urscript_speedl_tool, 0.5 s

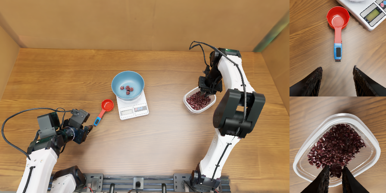R 301 696 376, -2 99 -10, 98 0 -20, 17. L -259 713 219, 31 77 55, 88 0 -48, 51. Camera 799, 1 89 46, 100 -1 0

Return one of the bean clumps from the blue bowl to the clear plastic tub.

speedl(in_tool([0.002, 0.008, 0.024, 0.01, -0.01, 0.02]), a=5) # right
rq_move(174) # right
speedl(in_tool([0.000, 0.000, 0.000, 0.00, 0.00, 0.00]), a=5) # left
rq_move(120) # left
